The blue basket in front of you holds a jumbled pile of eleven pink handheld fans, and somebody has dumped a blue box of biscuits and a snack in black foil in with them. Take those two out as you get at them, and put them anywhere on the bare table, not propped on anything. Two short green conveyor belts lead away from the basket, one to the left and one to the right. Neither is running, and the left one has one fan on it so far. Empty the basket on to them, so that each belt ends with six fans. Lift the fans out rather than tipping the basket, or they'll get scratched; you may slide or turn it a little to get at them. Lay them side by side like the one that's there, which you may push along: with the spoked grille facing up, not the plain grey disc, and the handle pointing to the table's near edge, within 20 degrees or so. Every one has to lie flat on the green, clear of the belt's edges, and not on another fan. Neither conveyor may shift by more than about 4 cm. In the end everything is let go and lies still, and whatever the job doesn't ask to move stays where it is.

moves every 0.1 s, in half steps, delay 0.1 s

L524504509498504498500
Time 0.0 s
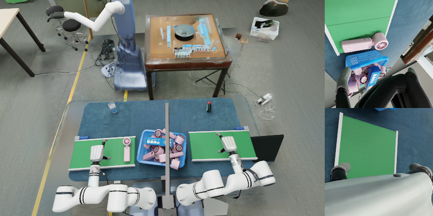C557 R594800369458583538491455589106e620725297 L403794357556565550478453585106e383725278

L549506518494508496500
L581510530492514494492
L594512534490518494493
L610514537488520491485
L616512537488520493487
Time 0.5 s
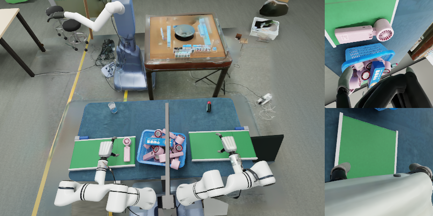C557 R594800369458583538491455589106e620725297 L420796363563566540486459590097e384726285

L620510536488522491486
L621510534488522491492
L617508529488520493500
L615506525488520493500
L603504521488518493500
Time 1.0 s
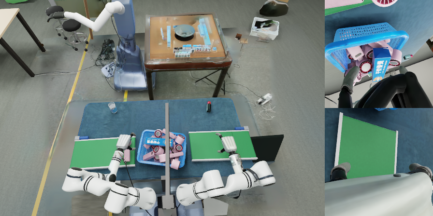C557 R594800369458583538491455589106e620725297 L449798372573566521501468595078e388729299

L595504518490516496500
L573504513492512496500
L560502509494510496500
L528502505496504500500
L510500500
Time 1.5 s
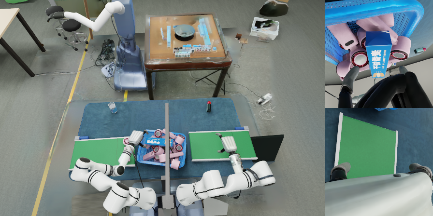C557 R594800369458583538491455589106e620725297 L468799375576564508511475596078e394731311

hold
hold
hold
L510520504
L522538509
L526542505
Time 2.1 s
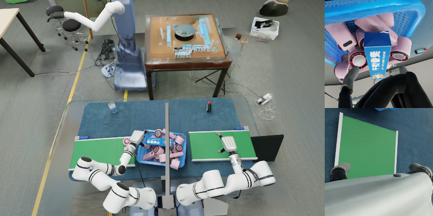C557 R594800369458583538491455589106e620725297 L470802376576564508511475596078e395733312

L522536505
L518532505
L518528505
L516522505
L514520503
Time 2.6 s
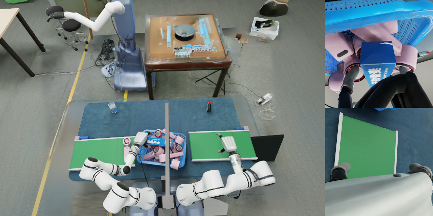C557 R594800369458583538491455589106e620725297 L475810378576564508511476596078e400741314

L508510500500502500460
L504504500500502500460
L502500500502500500460
L502498500502500500460
L502498500500500498460
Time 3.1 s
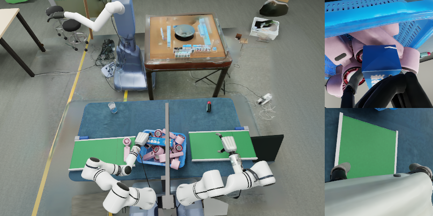C557 R594800369458583538491455589106e620725297 L476812378576564507512475596047e401743315

L500498500500500498460
L500482500
L500466502
L500446504
L498438502
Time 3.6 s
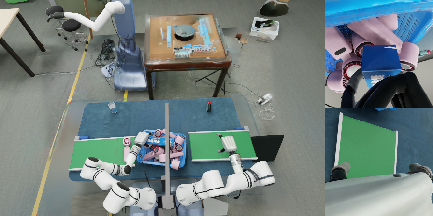C557 R594800369458583538491455589106e620725297 L476808377576564507512475596047e400741315

L498444502
L498454502
L500474502
L500492504
hold
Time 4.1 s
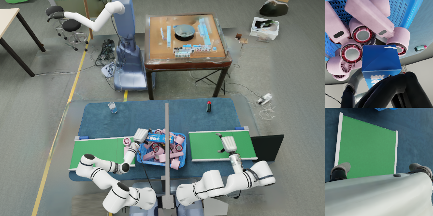C557 R594800369458583538491455589106e620725298 L476797378577564507512475596047e398732316

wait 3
R474504505498490498500 L485496521498492498490
R448508508494478494500 L470494543494484498490
R416512508492464492500 L449494570492474498490
R400516507491458488500 L440498581488470495490
R386518499491452486494 L430514589486466499490
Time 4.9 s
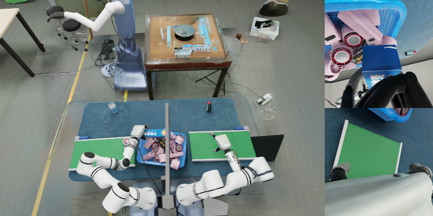C557 R582801371457586527473459587106e618723303 L469797388576563515498480598046e400730319

R382518490489448485494 L430528591486466501490
R385518481489446485493 L434548583484466503490
R385514475489446483500 L438564575482468505490
R385510471489448483493 L443576565480470507490
R383504471487448483495 L443580561480470509490
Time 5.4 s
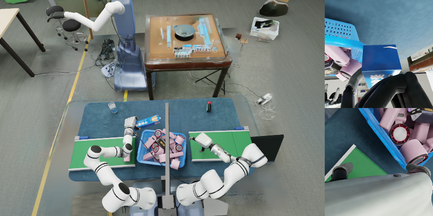C557 R552806367463593499432473568096e611716319 L450807411567569528469492595046e408729327

R383496472487448481494 L448576552482472509490
R381490478489448481500 L450568544484474507490
R383484482491450478500 L456556534486478505490
R383480484493452472500 L463548526490480504490
R389476483498454468500 L477546517494486502490
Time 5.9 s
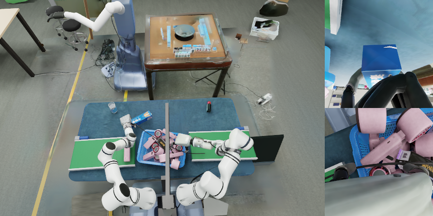C557 R522804360485596475406494534087e593704335 L435824423554578532447501585046e423737334

R399478481502456466500 L488548509494492502490
R415486476506462464500 L498546502
R427492475508466462500 L502542500
R441496471508472466500 L502534498
R449498478509474470500 L502524498
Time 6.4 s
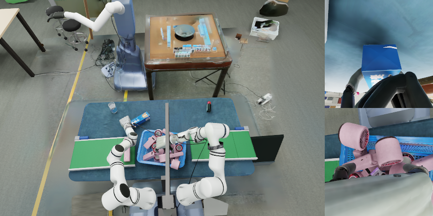C557 R499799354522594475403523503087e562689340 L432835425551580533443503582046e432746333

R465500482505482476500 L502512500500500500540
R473500487505484482500 L502504500500500500540
R488502493504490490500 L502500500500500500530
R496502498502496496500 L500500498500500500508
L500486498
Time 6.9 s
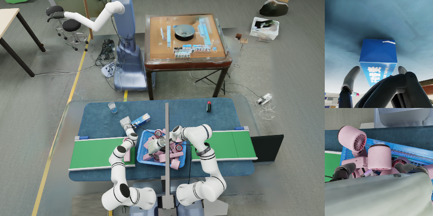C557 R491799350539590482408538492087e542684335 L432837425551579533443503582075e434748333

L498470500
L492456502
L494452500
L494456500
L494460502
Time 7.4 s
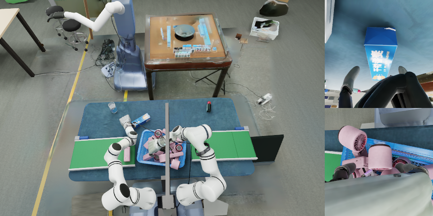C557 R492799350539590482408538492087e542684335 L433828425551579533443503582075e429741334

L498478500
L498492500
hold
hold
hold
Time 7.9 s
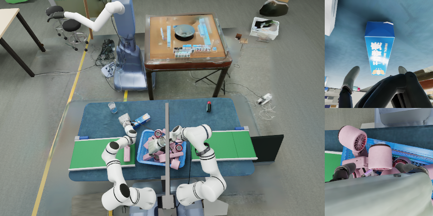C557 R492799350539590482408539492087e542685336 L432824425551579533443503582075e427737335

R508520502
R514542503
R516546501
R510540498
R508534498
R508530498
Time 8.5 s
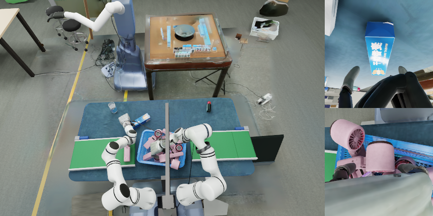C557 R495808351540590483408539492087e544691340 L432824425551579533443503582075e426737335

R506524498
R504522500
R500512500500500502460
R498502500500500502460
R498500498500500500460
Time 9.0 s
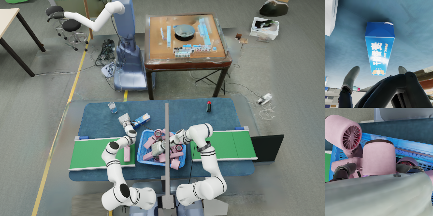C557 R496813351539590482408538492072e547695343 L432824425551579533443503582075e426737335

R502502498498500500460
R502502498498500500460
R502502498500500500460
R502486498
R502468498
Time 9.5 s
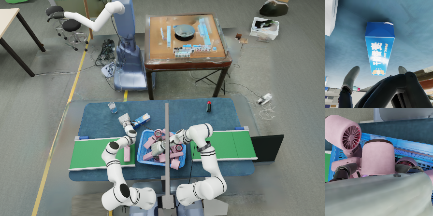C557 R496813351539590482408538492064e546694342 L432824425551579533443503582075e426737335

R504450502500500498460
R500436504502500500460
R498442502502498502460
R500452500
R500474500
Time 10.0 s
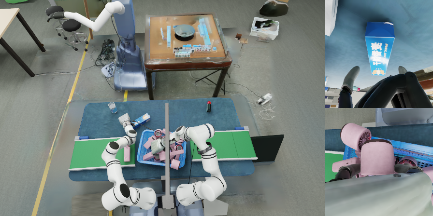C557 R497801351539590481408538492059e546685337 L432824425551579533443503582075e426737335

R498490500
hold
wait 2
R503482518504506510490
R504466536507512520490
R509448564513522531490
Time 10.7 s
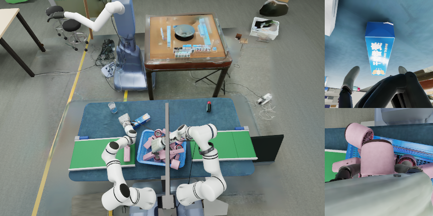C557 R497796353535592483406534494059e550683335 L432824425551579533443503582076e426737335

R510438577516526537490
R518434593520530537490
R521436597524532535490
R527448599527536529490
R532460596523538523490
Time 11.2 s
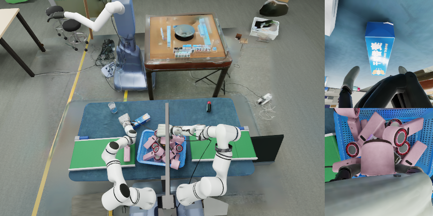C557 R502780378502600503403501522059e575685335 L432824425551579533443503582076e426737335

R536482588519538517490
R538496582520538511490
R541516566514542505490
R545528558512544503490
R548538546508544498490
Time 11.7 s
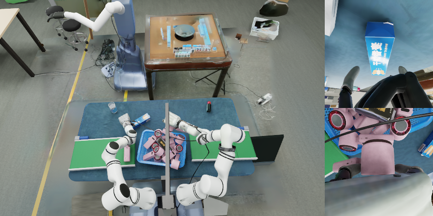C557 R512780398500598521414489550059e580691337 L432824425551579533443503582076e426737335

R552544538506546496490
R555548527502548494490
R557552519500550494490
R560552509498552490490
R564552505497552488490
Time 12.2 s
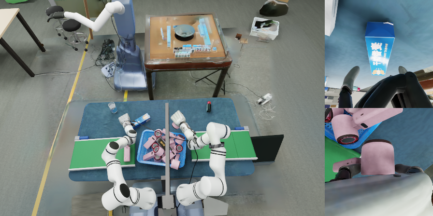C557 R527791406515597521443491582059e567699344 L432824425551579533443503582076e426737335

R568550501497552488490
R570550497495552486490
R574548491493552484490
R575546487493552484490
R577542484491552482490
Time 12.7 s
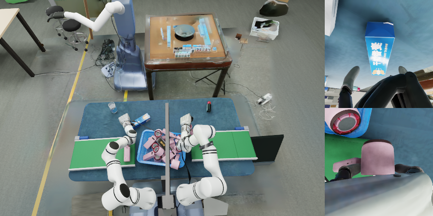C557 R548804405535594504487501599059e553709348 L432824425551579533443503582076e426737335

R575542479489550481490
R565534475489548485490
R561528471488548489490
R550522468488544491490
R540518466488540493490
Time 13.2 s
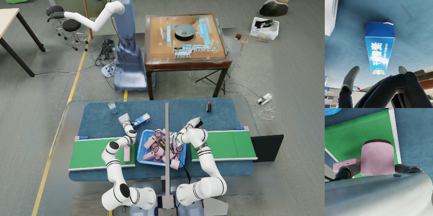C557 R566812399545586476530511595059e546721349 L432824425551579533443503582076e426737335

R523526473492528498490
R517532479494520500490
R507540486494510500490
R502542494
R500536496
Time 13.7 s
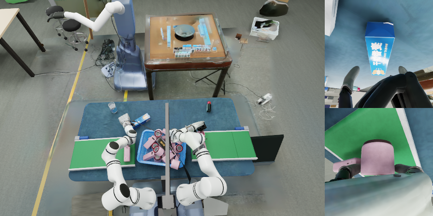C557 R571819394541583463547515587059e544731348 L432824425551579533443503582076e426737335

R500526496
R502512498500502500527
R502504500500502500527
R502500500500500500521
R500502498500500500506
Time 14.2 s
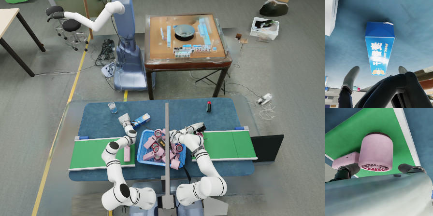C557 R571823394541583463548515586072e543735347 L432824425551579533443503582076e426737335

R500502498
hold
R500504496
hold
hold
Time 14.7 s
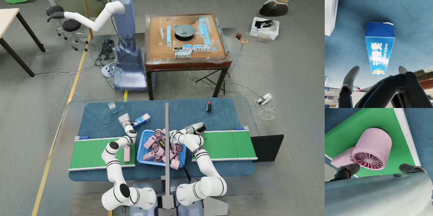C557 R571824394541583463548515586074e543735347 L432824425551579533443503582076e426737335

R500482500
R500462500
R505444512504498502500
R511440519506496506500
R526444533511490513500
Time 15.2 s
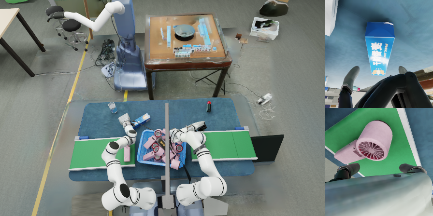C557 R572816394540584464547515587074e547728348 L432824425551579533443503582076e426737335

R538454544515486517500
R544470542513488515500
R540480538513488513500
R523490519508492508500
R512496505
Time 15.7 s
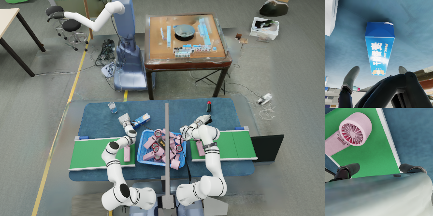C557 R579808404532592478537509593074e561715349 L432824425551579533443503582076e426737335

hold
hold
hold
R492492490490492500500
R481486477482484497500
R466480466474474499500
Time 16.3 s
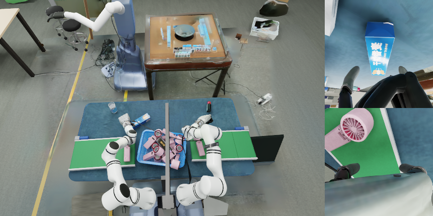C557 R579807403534591475532514594074e563712348 L432824425551579533443503582076e426737335

R456480458466468500500
R452482450462466502500
R450486448462464502500
R451494444462462502506
R453500440460462502506
